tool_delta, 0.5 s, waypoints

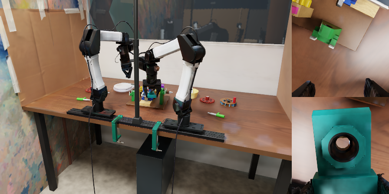R 35 444 1172, 1 99 17, 100 -1 -1, 52. L -112 374 1352, 15 99 7, 13 5 -99, 49. Camera 575, 0 36 93, 100 0 0

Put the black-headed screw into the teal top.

R575442479496507532460 L364502527516513417502
